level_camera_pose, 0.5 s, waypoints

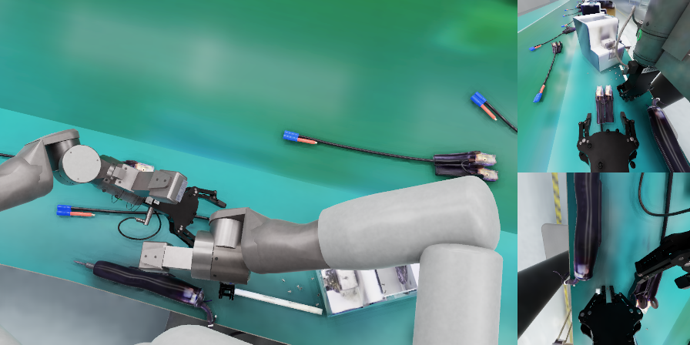R -50 1052 127, 0 100 0, 16 0 99, 9. L -86 1019 221, 79 54 -28, -33 -1 -94, 69. Camera 1061, 0 95 30, 100 0 0
R488763282500600500516500599009 L479755305579554472467499406069

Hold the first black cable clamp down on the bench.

R490758284497600500516500599000 L480758305579554472467499406070
